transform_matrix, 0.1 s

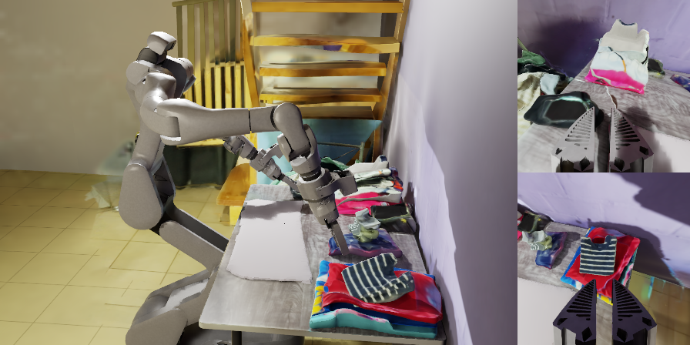R 443 -433 208, 36 19 -91, 31 -95 -8, 36. L 292 363 51, 77 12 -62, 24 -97 11, 36. Base. Camera 378 -1748 892, -11 93 -34, 99 12 0
right matrix: 0.881 0.308 0.358 0.443 0.252 -0.948 0.195 -0.433 0.400 -0.081 -0.913 0.208; gripper: 0.036
left matrix: 0.590 0.239 0.772 0.292 0.233 -0.965 0.120 0.363 0.773 0.109 -0.625 0.051; gripper: 0.036
base: 0.000 0.000 0.000

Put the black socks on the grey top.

right matrix: 0.882 0.308 0.357 0.443 0.252 -0.948 0.195 -0.433 0.399 -0.081 -0.914 0.209; gripper: 0.038
left matrix: 0.588 0.246 0.771 0.297 0.232 -0.964 0.130 0.366 0.775 0.102 -0.623 0.044
base: 0.000 0.000 -0.001
